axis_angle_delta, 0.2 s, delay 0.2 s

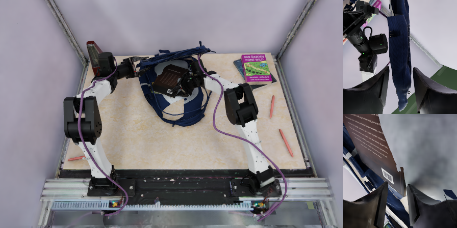R 493 26 26, 30 63 -72, -33 -64 -69, 31. L 509 157 235, 60 -75 -27, 65 26 72, 40. Camera -151 17 956, 48 3 -88, 0 -100 -3

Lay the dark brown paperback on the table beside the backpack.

right position: -1.1 1.0 1.9; rotation: 0.76 -0.31 0.57 1.0; gripper: 3.3
left position: 0.0 0.0 0.0; rotation: -0.76 0.59 -0.27 0.1; gripper: 1.5
